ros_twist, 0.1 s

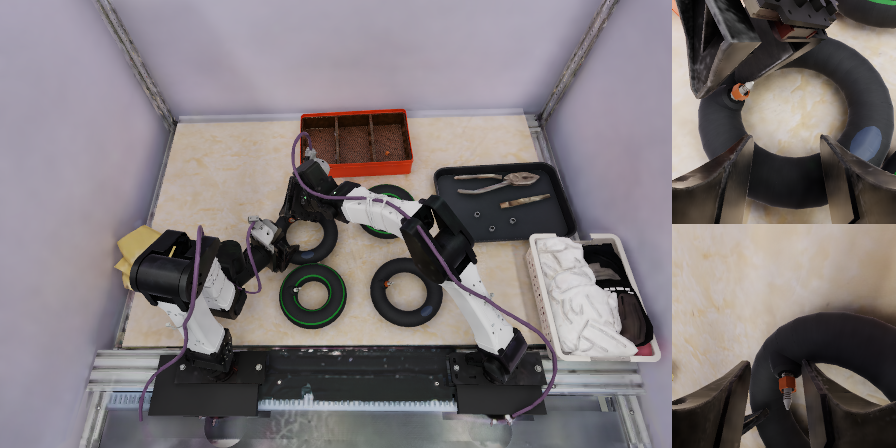R 384 171 58, 45 56 -69, 11 -81 -58, 39. L 303 172 53, 76 -62 -21, -64 -77 -1, 50. Camera -160 10 979, 48 4 -88, 1 -100 -4

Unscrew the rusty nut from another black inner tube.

right_twist: {linear: {x: 0.019, y: -0.016, z: -0.007}, angular: {x: 0.61, y: 0.83, z: -1.03}}
right_gripper: {position: 0.038}
left_twist: {linear: {x: -0.002, y: 0.000, z: -0.004}, angular: {x: 0.01, y: -0.01, z: 0.02}}
left_gripper: {position: 0.050}
